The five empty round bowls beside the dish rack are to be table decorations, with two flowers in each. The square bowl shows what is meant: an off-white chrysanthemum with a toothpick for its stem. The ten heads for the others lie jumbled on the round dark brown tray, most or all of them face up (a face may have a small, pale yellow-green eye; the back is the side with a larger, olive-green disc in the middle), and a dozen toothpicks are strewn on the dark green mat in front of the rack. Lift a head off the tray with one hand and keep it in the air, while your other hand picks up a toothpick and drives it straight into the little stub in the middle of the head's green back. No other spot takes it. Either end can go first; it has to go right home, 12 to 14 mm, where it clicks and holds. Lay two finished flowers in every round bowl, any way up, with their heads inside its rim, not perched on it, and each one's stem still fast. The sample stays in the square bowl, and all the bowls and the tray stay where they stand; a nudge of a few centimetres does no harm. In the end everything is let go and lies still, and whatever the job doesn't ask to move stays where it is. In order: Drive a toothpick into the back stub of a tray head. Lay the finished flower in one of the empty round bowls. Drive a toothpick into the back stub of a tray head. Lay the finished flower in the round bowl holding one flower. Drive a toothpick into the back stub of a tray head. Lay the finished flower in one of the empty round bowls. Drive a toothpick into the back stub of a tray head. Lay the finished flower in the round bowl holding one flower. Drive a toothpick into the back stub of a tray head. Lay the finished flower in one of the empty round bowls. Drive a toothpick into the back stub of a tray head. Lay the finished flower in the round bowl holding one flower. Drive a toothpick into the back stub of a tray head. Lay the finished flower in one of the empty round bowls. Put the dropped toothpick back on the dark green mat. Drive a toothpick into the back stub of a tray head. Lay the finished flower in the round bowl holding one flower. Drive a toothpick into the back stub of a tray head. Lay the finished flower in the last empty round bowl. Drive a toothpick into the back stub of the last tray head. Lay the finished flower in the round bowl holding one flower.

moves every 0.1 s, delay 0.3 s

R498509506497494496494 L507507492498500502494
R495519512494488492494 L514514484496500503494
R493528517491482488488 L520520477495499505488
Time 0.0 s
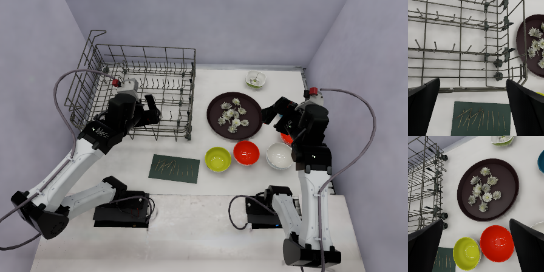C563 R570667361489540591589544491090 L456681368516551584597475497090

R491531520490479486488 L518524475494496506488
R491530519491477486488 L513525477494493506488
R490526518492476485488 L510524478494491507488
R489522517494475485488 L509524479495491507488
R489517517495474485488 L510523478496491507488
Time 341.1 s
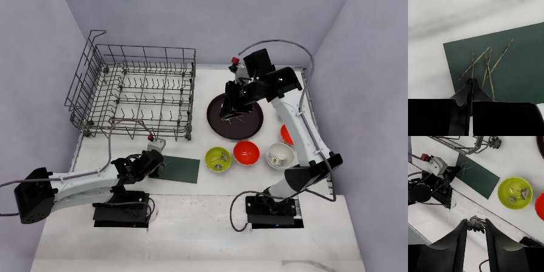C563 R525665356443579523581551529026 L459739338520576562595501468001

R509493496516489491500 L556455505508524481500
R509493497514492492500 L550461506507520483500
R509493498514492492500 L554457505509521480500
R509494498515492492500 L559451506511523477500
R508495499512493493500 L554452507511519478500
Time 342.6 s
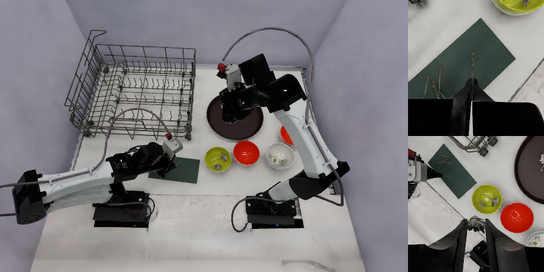C563 R526660352447579533572520567025 L483722332564564542563487424001

R506496501511495494500 L544439506512515477500
R506496502509496495500 L540440507513513477500
R506498504509496495500 L541436510512513475500
R505498504511495494500 L545430513512515473500
R504498503509496494500 L541434513511512475500
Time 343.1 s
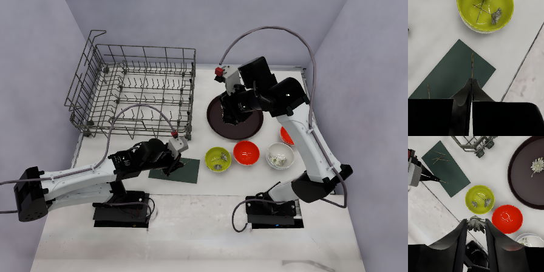C563 R526658350448578536567511574025 L491715331575556534550484415001

R504498502510496495500 L540430512512513474500
R505498503511495494500 L541427511513515473500
R505499504509497495500 L535434512513512476500
R505498504511495494500 L537429514514513474500
R504499505510496494500 L534430512514514474500
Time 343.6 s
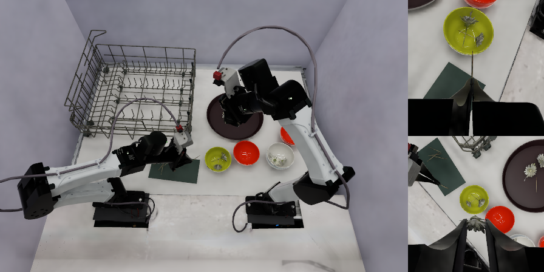C563 R527657350448577538562503578025 L499707333585547526539479410001

R503501506509497495500 L529435511514512477500
R503500505510496494500 L530430513516514475500
R504499505512494494500 L531425514518517473500
R504499505511495494500 L528430514517514475500
R504499505509497495500 L523435511517512477500
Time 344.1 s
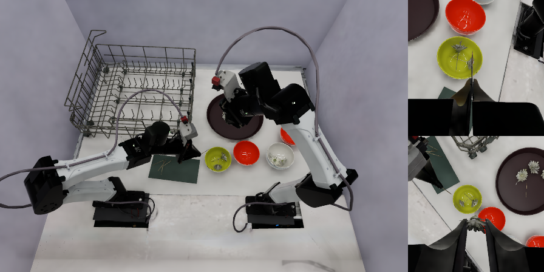C563 R528656348449576541557494582025 L507699336592536517527475407001

R504498505511496494500 L521432509519515476500
R503498505513494493500 L524427514521519474500
R503499505512495494500 L521433516520516476500
R504497505513494494500 L518434515523518475500
R505496505515493493500 L513435512526521475500
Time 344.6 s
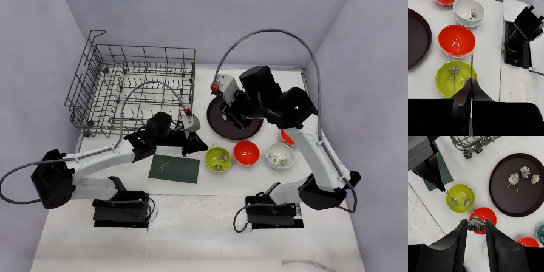C563 R528655347449574543550485585025 L514690339597523507513477404001

R504496505516491492500 L511435517529523474500
R504496504517490491500 L508437520532524475500
R504495505518491491500 L502445518534525477500
R504495505519491491500 L497452516536526478500
R501500510515494493500 L493460515536525480500
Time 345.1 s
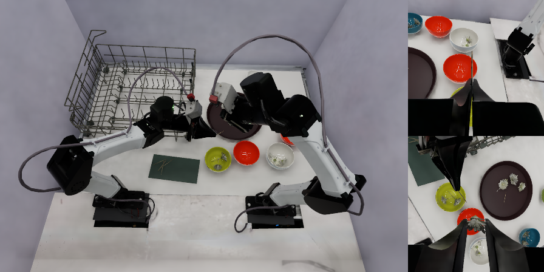C563 R529653346448572546538471588025 L520681348599507492493485401000

R499504514511498495500 L491467512535523482500
R497506516507501497500 L490471507532519485500
R495509517505502498500 L492472501527514487500
R494509516504502498500 L493473498522509489500
R494509516504502499500 L495476498518506490500
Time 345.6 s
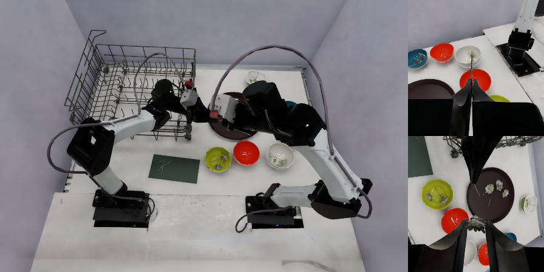C563 R530652345447568550525456586025 L521675357595496469469509405001

R494508515504502499500 L496479500515503491500
R494509515503502499500 L497480502514502492500
R495508514503503499500 L497481503512501493500
R496508514503503499500 L498482503511501494500
R497507513503503499500 L498486502508500495500
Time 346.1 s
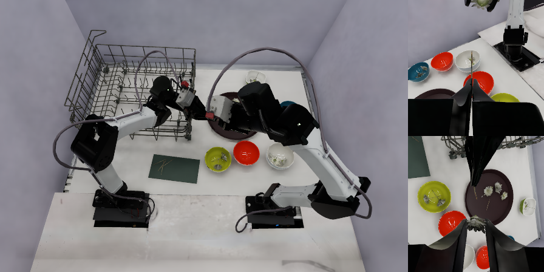C563 R528655347447568550524455586025 L519672357591495459461521410001

R498506512503503499500 L499492500506500496500
R499504511502503499500 L499496499503500498500
R500503510502503499500 L499498499
R501503510502503498500
R500503509502503498500
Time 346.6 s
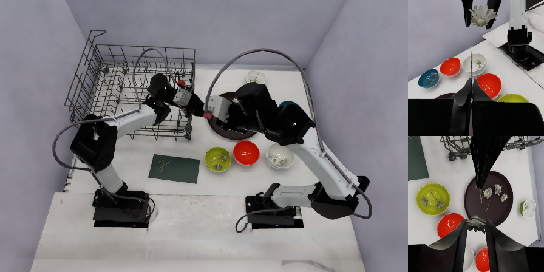C563 R526657348447568551524455586025 L519668358590494458461531413001

R500504508502502498500
R500504507
R500503504
R501500503
R500500501
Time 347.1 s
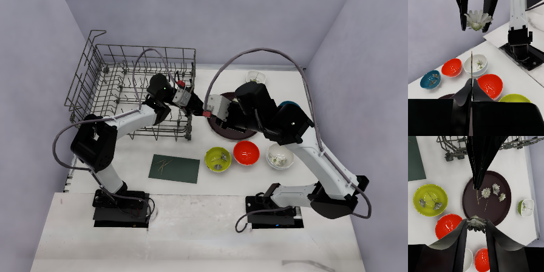C563 R526657349448567552525453585025 L519668357590494457461533414001

hold
hold
hold
R500500499494505503500
R500500499489510506500
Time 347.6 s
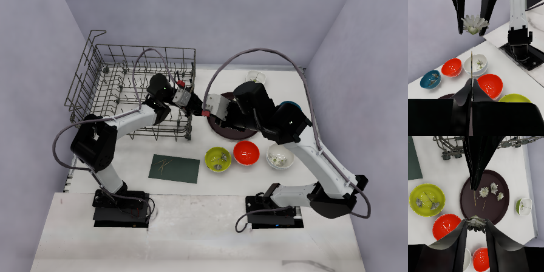C563 R526657351449567554525452584025 L519668357590494457461532414001

R500500499484515509500
R501497497481517512500
R501495494480518513500
R501496492479518514500
R500497490478517514500
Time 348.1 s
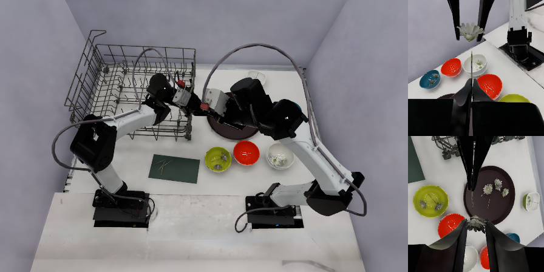C563 R526659353452570553535459585025 L519667357590494457461532414001

R500499489477517514500
R499498489477517514500
R498497488477517514500
R497497488477517514500
R497498489477518514500
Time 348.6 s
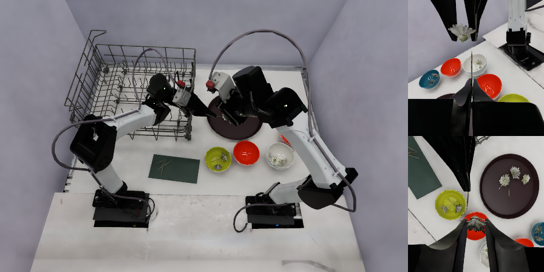C563 R527659354454574549558483580025 L519668357590494457461532413001

R497498489477518514500
R497499489477517514500
R496498490477517514500
R495498490477517514500
R494497490478517514500
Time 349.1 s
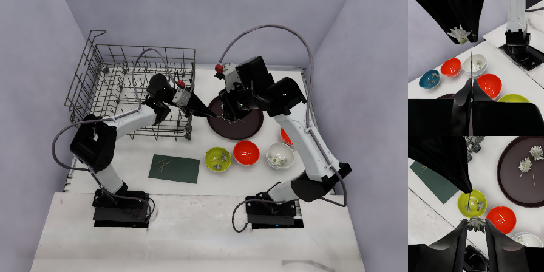C563 R527659355454578543574506567025 L519668357590494457461532413001

R494497490478517514500
R495495489483512511500
R496493489488507508500
R496493489492503506500
R497492489495501505500
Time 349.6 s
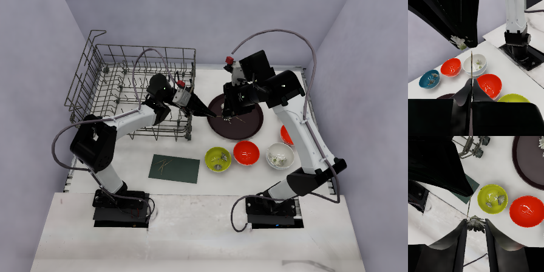C563 R527661356452581535585531543025 L519668357590494457461532413001

R498493490496500504500
R498493490497500503500
R499494491497500502500
R499495494
R499498496
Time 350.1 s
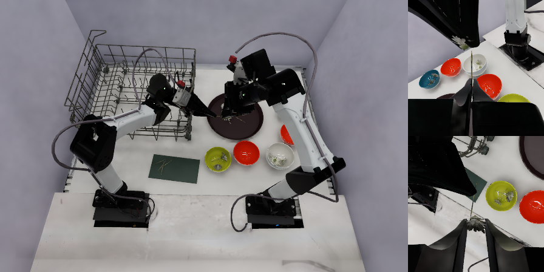C563 R526661355451581533585537537025 L519668357590494457461532413001

R499501498
R499502500
R500502501
R500502501
R500502501
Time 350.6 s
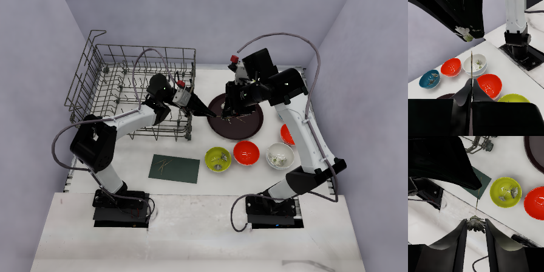C563 R526659353449580531585540535025 L519668357590494458461532413001

R500502501
R500502501
R500502501
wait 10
R500501500
R499502498500501498500
R499501498
R499499498
R501499499
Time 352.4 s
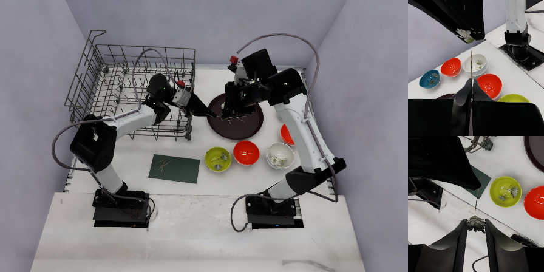C563 R526660353450581530585540535025 L519668357590494458461532413001

R501498499
R501498499
R501498499
R501498499
R500498498
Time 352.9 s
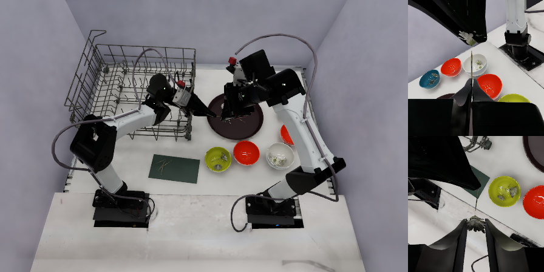C563 R526660353451582530585539535025 L519668357590494458461532413001

R500498498
R500498498
R501498499
R501498499
R501498500
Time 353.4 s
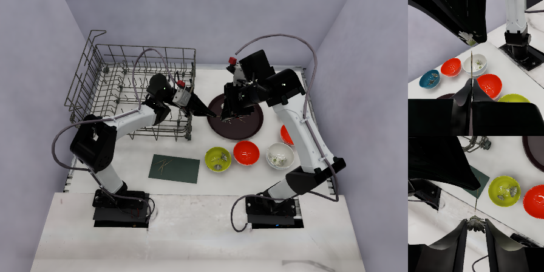C563 R526661353451582531586539534025 L519668357590494458461532413001

hold
hold
hold
hold
hold
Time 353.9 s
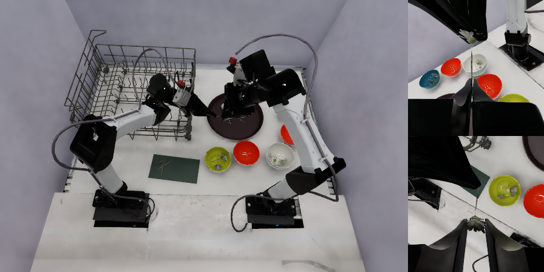C563 R526660352451582531586539534025 L519668357590494458461532413001

R499501501
R498503502
R498505503499500500500
R498507504498500499500
R497508505
R496510505497499499500
R496509505497500499500
R496508505
R495508505498499499500
R495508506
R496507506
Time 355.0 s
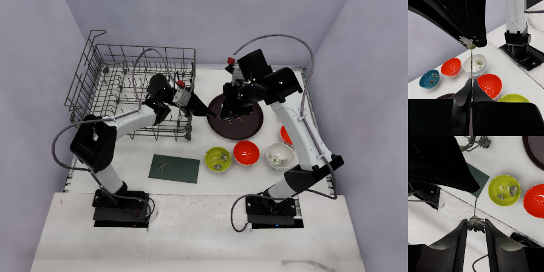C563 R525662353452583529586538533025 L519668357590494458461532413001

R497505505
R497504504
R497504504
R497504504
R497504504
R497504504
R497504504
R498504503
R499503502
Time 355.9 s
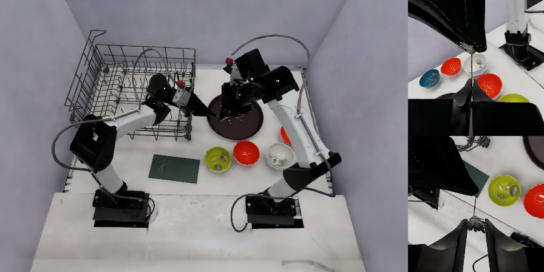C563 R524663354453584527586538533025 L519668358591494458462532413001

R500503501
R500502501 L501499499
R500502501 L501499499
L501498499
L501499499
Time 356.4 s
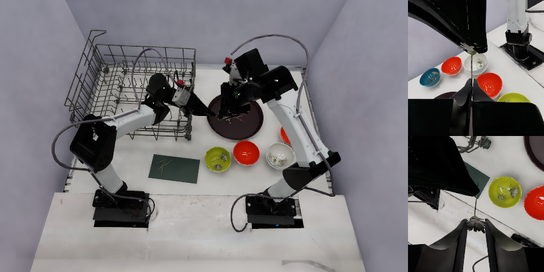C563 R524664355452583527586539533025 L518668358591494459462531413001

L501498499
L501498499
hold
L501498499
R502498498
R502498498
R502498498499501499500 L500499500501500500514
R501499498 L500499500501500500513
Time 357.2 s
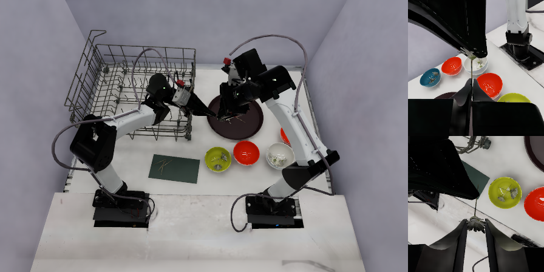C563 R523665356452584527586539533025 L518668358591494459462531413001

R514497495501500499500 L498498496494495501511
R527493491504500500500 L495497493487490503500
R539497491506499500500 L498498486482485505500
R546501491507498499500 L503502479479483507500
R535499492507497501500 L506506484480485507500
R530504496506495500500 L505517489479484509500
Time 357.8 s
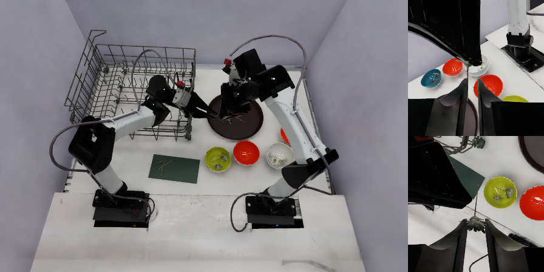C563 R527667357456585527588536532025 L519667356592493461465530411013

R529509499506494500500 L503526495478483511500
R528511500505495500500 L501529495478483511500
R531511500506495500500 L497528492480483511500
R530509500508494500500 L493528493481482512500
R528508500508494501500 L491529495482483512500
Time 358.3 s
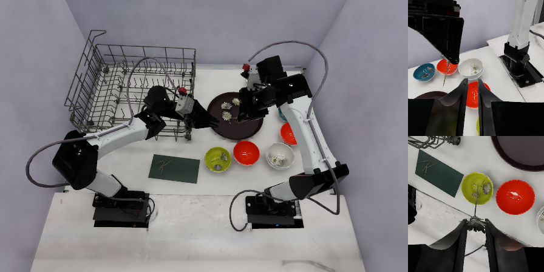C563 R543673358460586531590530532025 L521665347597492476478515404013

R529509501508494500500 L488533495482483513500
R529510502508493500500 L486539495483482514500
R526509501508493500500 L485541495484484514500
R527510502508494500500 L482543494485483514500
R527510502508493500500 L480545495486483515500
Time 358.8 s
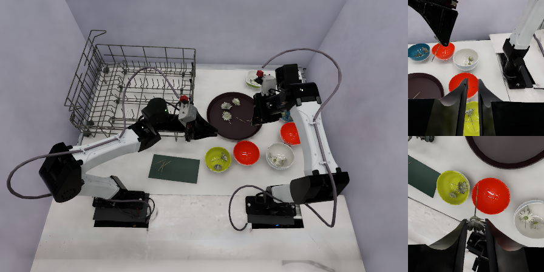C563 R557681360464587534591525534025 L519670342600498493493499400013

R525508502508494500500 L479545496487483515500
R526510503508494500500 L476547495488483515500
R526511504508493499500 L473549496488482516500
R524510504508494500500 L473549496489484516500
R525511505508494499500 L470550497490484516500
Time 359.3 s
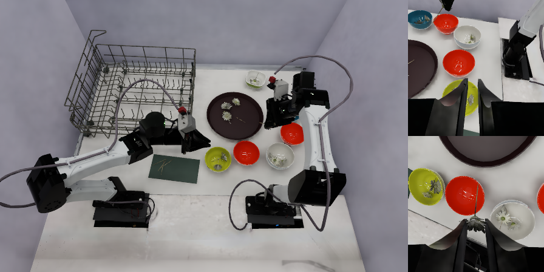C563 R571689362467587537591520536025 L514680337599511509511489401013

R525512506507494500500 L468551498492483517500
R524513507506494500500 L467552497492484517500
R526515508506494500500 L464551500493485518500
R526516508506494500500 L461551505494486518500
R524515507506495500500 L461550507495488519500
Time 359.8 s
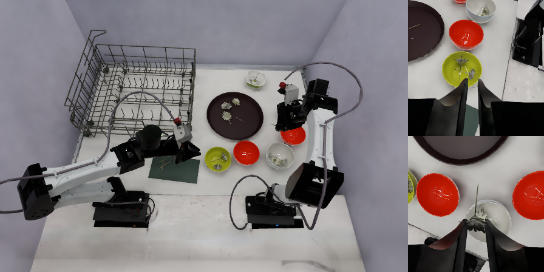C563 R584696364470586541591513539025 L505692334593527524529485405013

R524514508507495500500 L459550510496491520500
R523514508507495500500 L457548514497493520500
R525515509507495500500 L455548517498494521500
R524516509506495500500 L453547513497497521500
R522517509506495500500 L454545507496501520500
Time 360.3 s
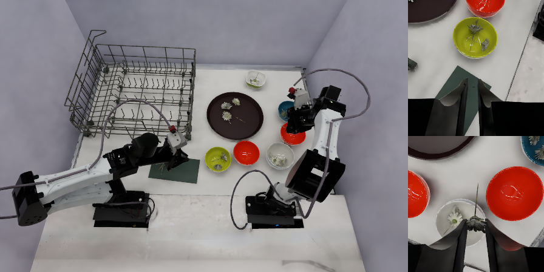C563 R597704367473586544591507541025 L494704334583543534543488410013

R519517509506495500500 L455544504495503519500
R514519509506496501500 L455544497493505517500
R509519509506496502500 L457543492492506516500
R504519508505497502500 L460540488491506514500
R501513507505497503500 L470533486492507510500
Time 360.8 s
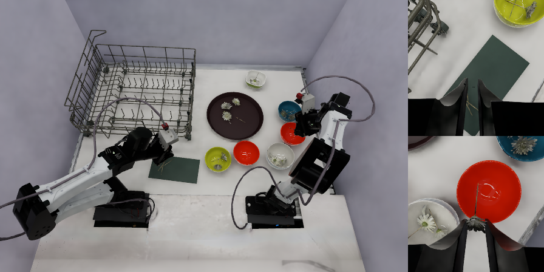C563 R609713369476586546590502543025 L477715343569559542553499415013

R498510506505498503500 L478531485492507507500
R496508506504498503500 L483529485492506505500
R493509504504499504500 L486529486492505504500
R492508504503499504500 L488526487492504503500
R491506503503499505500 L491524488493504503500
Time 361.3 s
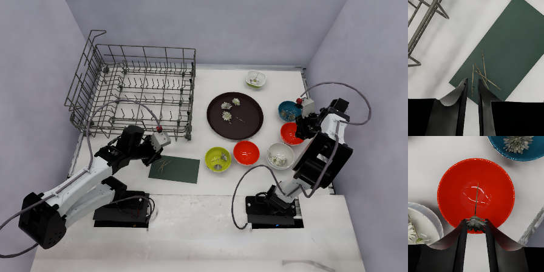C563 R613721371477585547589499545025 L466723344561569539552503414013

R492504504502499505500 L492522488493503502500
R492503503502499505500 L493521488493503501500
R491503502502499505500 L493520489493502501500
R490504501502499505500 L493520489493502501500
R490502501502499505500 L495518489494502500500
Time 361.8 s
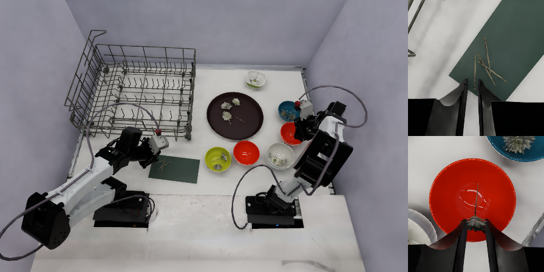C563 R614726372478584549589498545025 L461729343558573536549503413013

R490500502502499505500 L497515490494502499500
R490497501501499505500 L499512491495502499500
R490496501501499505500 L500509492495502498500
R490496500501499506500 L500509492495501498500
R490496500501499506500 L500509492495501498500
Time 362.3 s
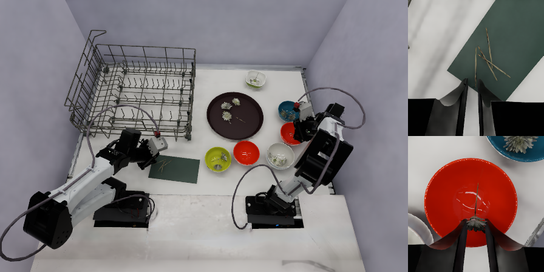C563 R614728372478584549589497545025 L459732342556575534549503413013

R490496500501499505500 L500508492496501499500
R492497499500499504500 L501505495497501499500
R494498498499500503500 L501502498
R496498498
R498498499
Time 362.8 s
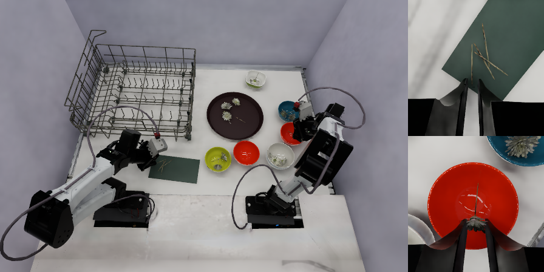C563 R613728373475583550589499546025 L459734340557576531548499412013

R500498501
R501498502
R502498502
R502498502
R503498502
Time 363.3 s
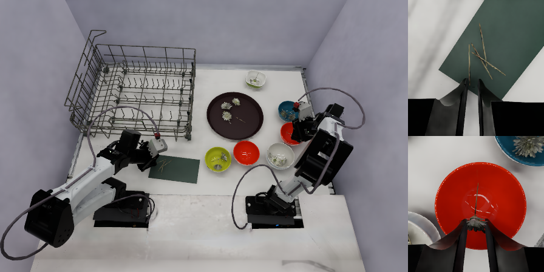C563 R611728372473583549589502546025 L459735340558576530548498412013

R503498502
R502498502
R502498502
R502498502
R502498502
R502498501
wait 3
R501500500501500499521
R501500500501500499520
R501500500501500500517
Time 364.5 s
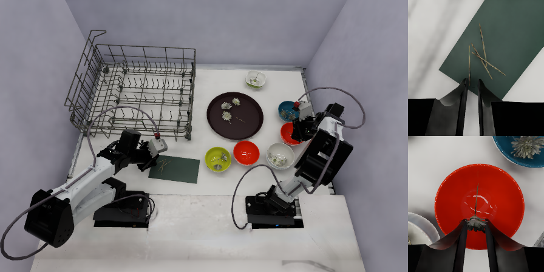C563 R611727372473583549589502546025 L459735340558576530548498412013

hold
hold
hold
hold
R497483499500499500500
